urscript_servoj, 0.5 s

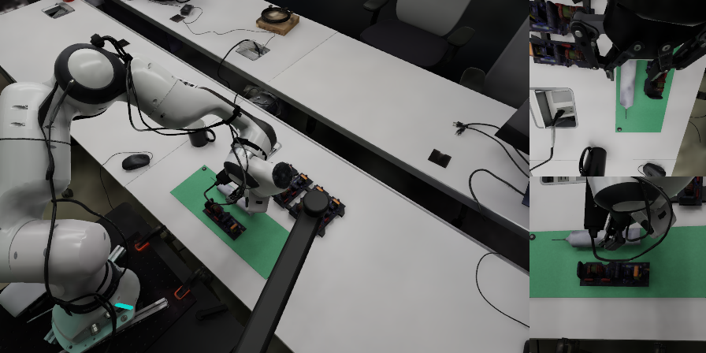R joints 45 57 -56 -124 89 101 19, 482 22 79, -2 58 -82, -100 -4 0, 76. Camera 145 -435 977, 41 39 -82, 69 -73 0
servoj([0.7860, 1.0016, -0.9749, -2.1634, 1.5491, 1.7600, 0.3302])
rq_move(33)

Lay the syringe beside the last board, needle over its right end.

servoj([0.7504, 1.0629, -0.9208, -2.1257, 1.5991, 1.7739, 0.3107])
rq_move(35)
